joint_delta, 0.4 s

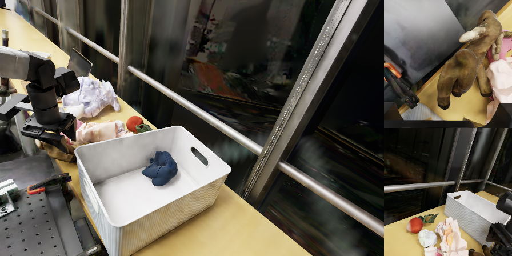R joints 32 111 95 -64 -5 -111, 371 199 128, 9 15 -99, 59 79 17, 47. Camera 281 -387 560, 62 62 -49, 77 -60 22

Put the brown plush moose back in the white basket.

R498526430589500498499
